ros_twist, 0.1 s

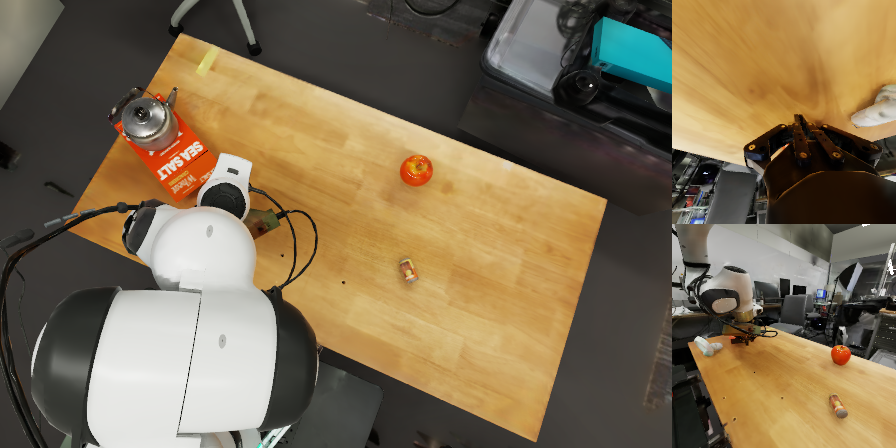R 452 241 47, 19 35 -92, -81 58 5, 1. Camera 294 -115 990, 21 9 -97, 41 -91 0

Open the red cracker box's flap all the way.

twist: {linear: {x: -0.005, y: 0.022, z: -0.012}, angular: {x: 0.19, y: -0.32, z: 0.36}}
gripper: {position: 0.000}
